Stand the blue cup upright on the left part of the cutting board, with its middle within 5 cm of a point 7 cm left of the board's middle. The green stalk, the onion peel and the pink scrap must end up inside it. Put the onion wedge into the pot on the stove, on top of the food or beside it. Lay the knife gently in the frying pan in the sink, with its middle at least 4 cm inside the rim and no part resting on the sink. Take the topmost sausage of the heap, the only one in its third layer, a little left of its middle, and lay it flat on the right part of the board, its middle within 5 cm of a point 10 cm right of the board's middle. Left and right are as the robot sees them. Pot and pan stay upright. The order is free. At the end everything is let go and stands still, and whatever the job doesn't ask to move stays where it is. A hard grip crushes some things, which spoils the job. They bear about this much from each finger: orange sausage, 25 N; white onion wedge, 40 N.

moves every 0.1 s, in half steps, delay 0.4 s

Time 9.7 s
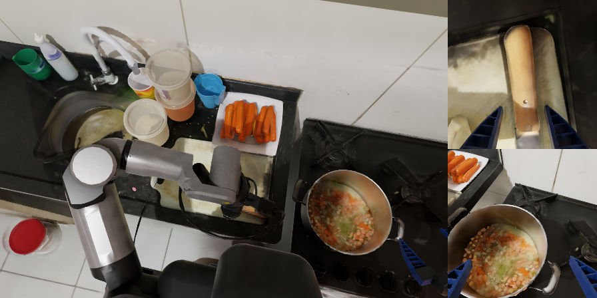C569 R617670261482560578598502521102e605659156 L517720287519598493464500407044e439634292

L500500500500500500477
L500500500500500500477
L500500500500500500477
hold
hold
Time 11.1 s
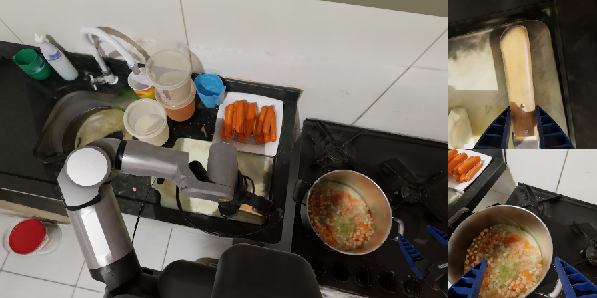C569 R612672265481561576597501524067e607657158 L513717288519598492464499407025e435633290

R382542560486460490500 L372496544501492496490
R379546555486458490500 L372498544501490496490
R377550551487454492500 L372498546503488495490
R378552545489454494500 L372498546505486495490
R382552546491456495500 L373498544507484493490
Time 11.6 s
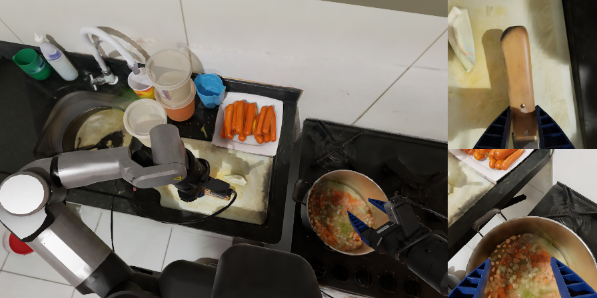C569 R586681281468571563587495549062e618644174 L484711299521598495466503406025e410634277

R379554543491456497500 L372498546507482491490
R382556544492458499500 L370500546507480491490
R383558542494462503500 L372502548509478492490
R385558542497466505500 L373504550509476492490
R400556535497472505500 L378508559509474494490
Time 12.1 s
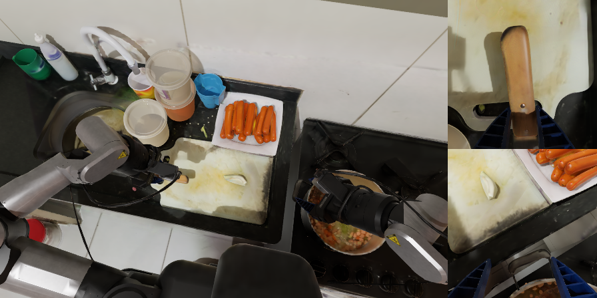C569 R554693294452578540561496579062e624631211 L451710310526596502475509404025e393636257

R412550531498478502500 L379514567510474496490
R433542525498486502500 L392522579510474500490
R448538519498492502500 L399528588511472502490
R473522511 L417536597511474506490
R492508501 L424544604512474510490
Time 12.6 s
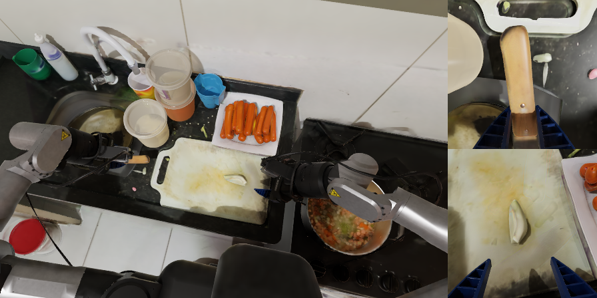C569 R526707304441578521533499594062e614631244 L419711324531594515494518402025e390638249

L440560603510474512490
L446574600510474512490
L458590578510478512490
L467600558510478512490
L477594532505486507490
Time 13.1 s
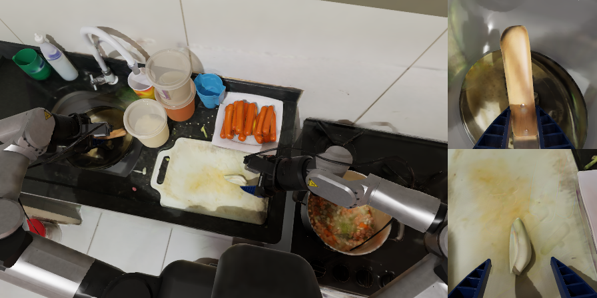C569 R517712307439577518528500596062e608635254 L396720349521592532516529406025e394643263

L490582516503494504490
L491560508
L498546502
L498522502500500500515
L500506502500500500515
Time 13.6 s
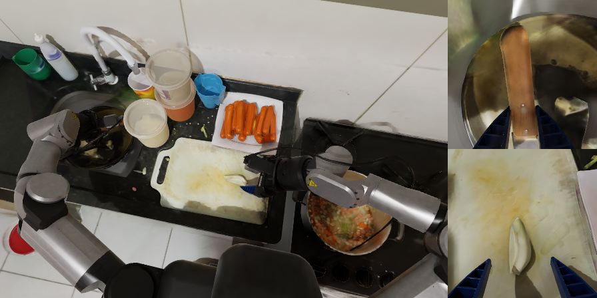C569 R518712307439577518528500596062e608635254 L387742366506591542529539412025e402655277

L501496504500500500512
hold
hold
hold
hold
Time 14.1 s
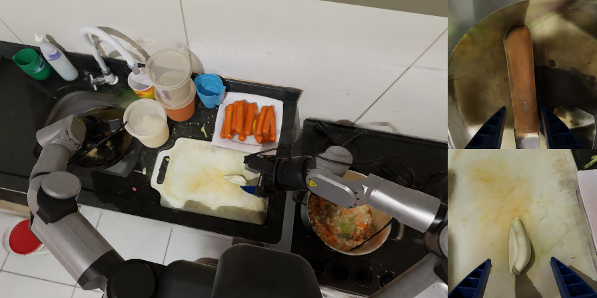C569 R518712307439577518528500596062e608635254 L386750366505591542529539413038e404661279

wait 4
R490514502
R481526505
R474532502
R474530502
R480526501
R484522501
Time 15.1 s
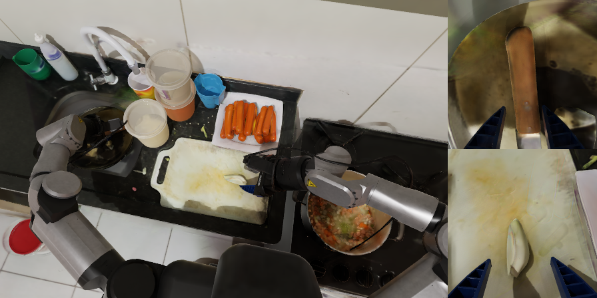C569 R517714308439577518529500596062e607635255 L387750367506591542529539413038e405661280

R488514500
R490510500
R494506501502498500460
R498502498502498500460
R497502496500500500468
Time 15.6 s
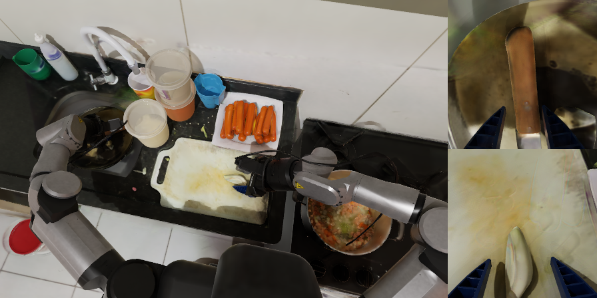C569 R512720309439577518529500596062e603637260 L387750367506591542529539413038e405661280

R497500496500500500487
R498500498500498500495
R497500496500498500495
R500500498498500500495
R500498498500500500505
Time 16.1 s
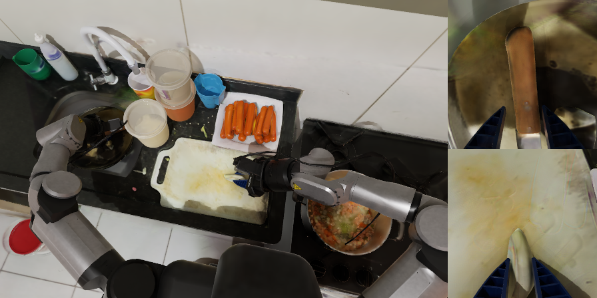C569 R511721309439577519529500596023e603637260 L387750367506591542529539413038e405661280

hold
hold
hold
hold
R508480499 L499474496
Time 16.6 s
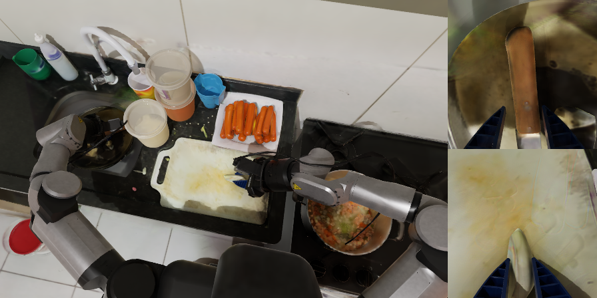C569 R511721309439577518528500596023e603637260 L387750367506591542529539413038e405661279

R513462496 L501446492
R539444489 L504408489501494496495
R565440479500498500500 L514388486501490492495
R595446474500498500500 L524370486500486490500
R610454467500498500500 L534366484500482488500
R620462464500498500500 L548366486500480486500
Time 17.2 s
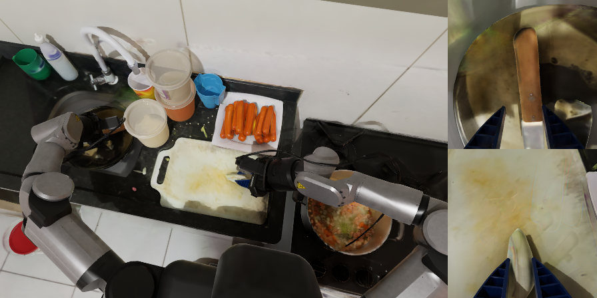C569 R514716308439577518528500596023e606636257 L387742365506591542530538413037e402655277

R620466464 L556370482499480484500
R622472463500498502500 L570376484499480484500
R622474463 L576382481499478482500
R624484463500500500500 L594394480499478482500
R623492461 L602404477499476482500
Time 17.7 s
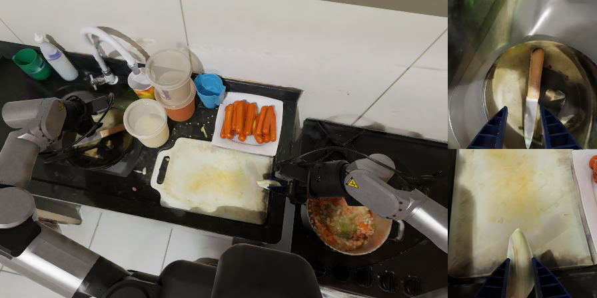C569 R539705299439577515524500597023e619634237 L395710360508591541549532419034e398640267

R613526463498500500500 L620430478497476482500
R603560462 L629452480497476484500
R568590470 L638480487495478485500
R537602482498502500500 L639496493495478485500
R514594489 L639512497495478485500
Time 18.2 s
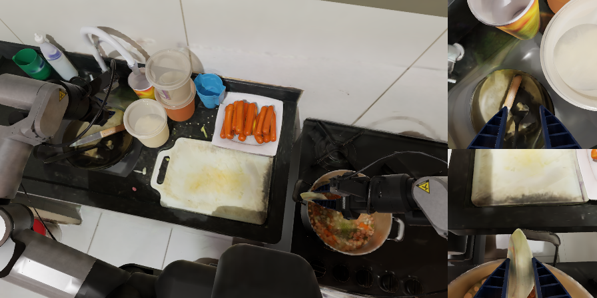C569 R570701289438577514520499598022e625634217 L417684355513590541571519433034e398633263

R507582493 L640516499495480485500
R501560496 L636524501493480485500
R501544496 L636528503494480487500
R500522500 L634534504492482487500e579480548
R500508498 L633538504492482489500e585484547
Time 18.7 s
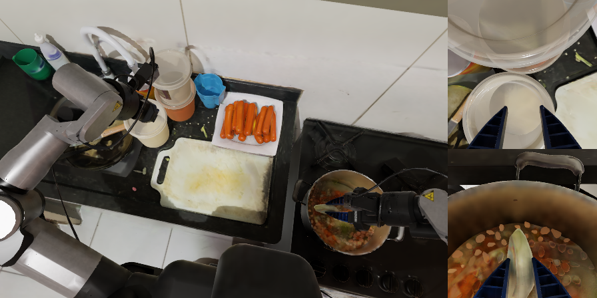C569 R582722284437577514520499598022e627637215 L451681353518590541588504452034e406628269

L627538509494480491500
L631540508494484489500
L613542509494488491500
L597542510495490493500
L571542510497492496500
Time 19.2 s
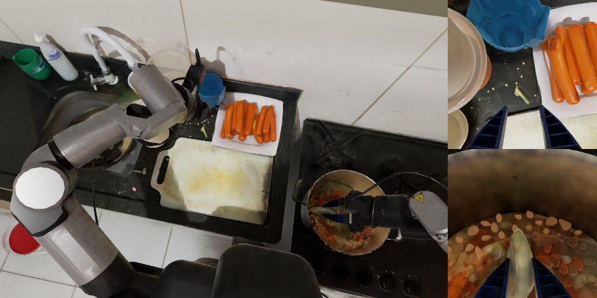C569 R583729284437577513520499598022e627640218 L486688354522589539595490471034e424624282

L551542512
R500500500498498500522 L520526509
R500500500498498500522 L504512501
R498500502500500500514 L496504503
L498504500
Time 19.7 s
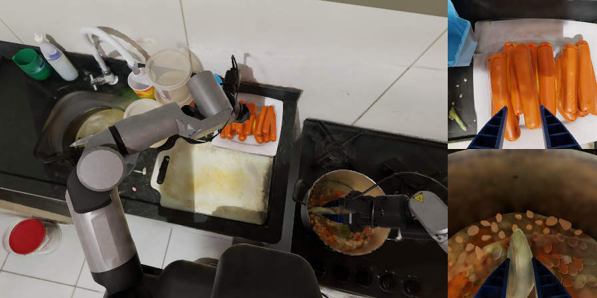C569 R583729284437577513520500598022e627640218 L512698357524589539596483480034e444627290

L498504500
hold
hold
hold
hold
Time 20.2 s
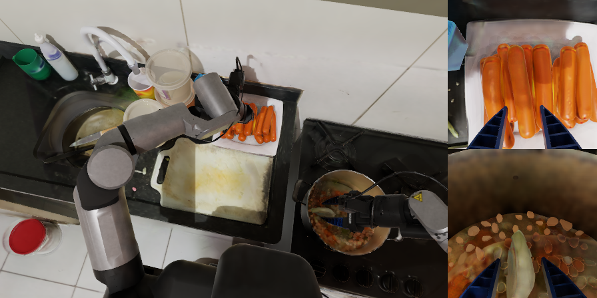C569 R582729284437577513520500598043e627640218 L514700358523589539597483480034e447629291

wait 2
R508472499 L501514508500498498500
R514444498 L505530517
R523410502 L505538519
R526390500 L509536517
R529384503 L507530515
R527388504 L506526511
R521412503 L504516510
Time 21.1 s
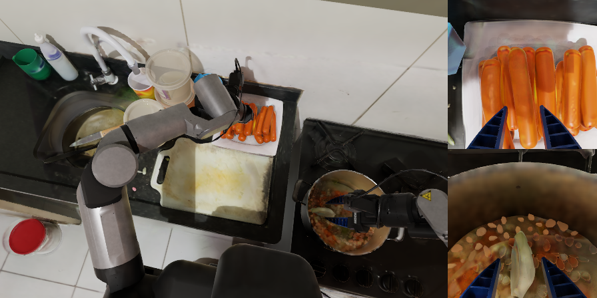C569 R584722283437577511520502598043e627638216 L514704360524589539597482481034e448631292

R515436504 L503512506
R509468503 L503504504500500500492
R503488504 L500502502500500500492
L502500500498500500487
L502500500498500500491
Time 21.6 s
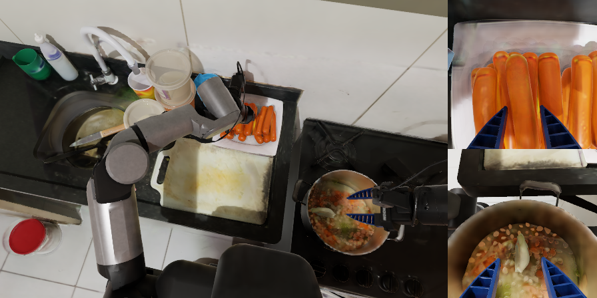C569 R590697282437577512520501598043e626634210 L516710363524589539597482481034e451635294

L502500500500500500495
hold
hold
hold
L502500500500500500506
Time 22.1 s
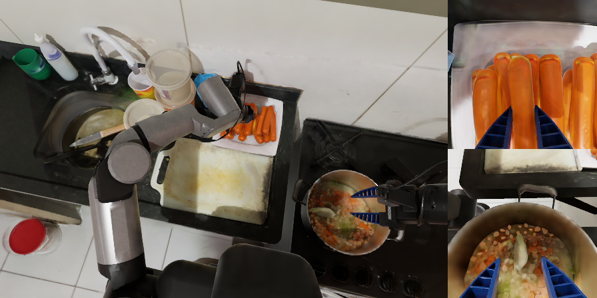C569 R591694282437577512520500598043e626633210 L516711363523589538597482482022e451635294

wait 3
L501478494500502500500
L500454490500504500500
L503444457500516500500
L503448422498528502500
L502470390498540502500
L499488374498546500500
L496512367498548500500
